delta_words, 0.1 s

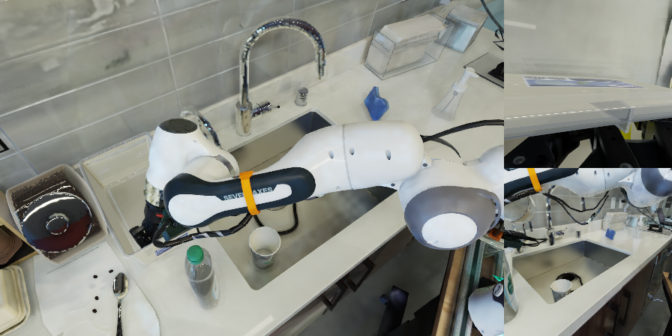R -235 732 339, -29 91 -29, -65 -41 -64, 29. Camera 931, 0 78 62, 100 0 0

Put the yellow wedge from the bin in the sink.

R right 1 up 17 away 3 tipaway 0 close 29
